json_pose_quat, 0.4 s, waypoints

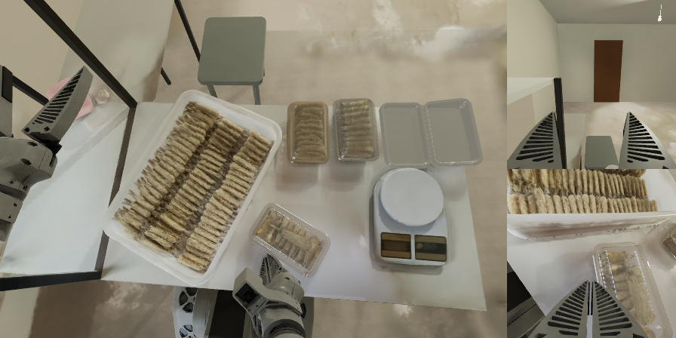R 230 -105 38, 47 15 -87, 73 -62 29, 4. L 468 232 426, 99 0 -11, 0 -100 0, 119. Base. Camera 240 -123 755, 29 10 -95, 8 -99 -8
{"right": {"position": [0.230, -0.105, 0.038], "rotation": [0.040, 0.863, 0.435, 0.253], "gripper": 0.004}, "left": {"position": [0.468, 0.232, 0.426], "rotation": [0.000, 0.745, 0.003, 0.667], "gripper": 0.119}, "base": [0.000, 0.000, 0.000]}

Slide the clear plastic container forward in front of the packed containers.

{"right": {"position": [0.259, -0.130, 0.035], "rotation": [0.036, 0.864, 0.436, 0.250], "gripper": 0.005}, "base": [0.000, 0.000, -0.001]}
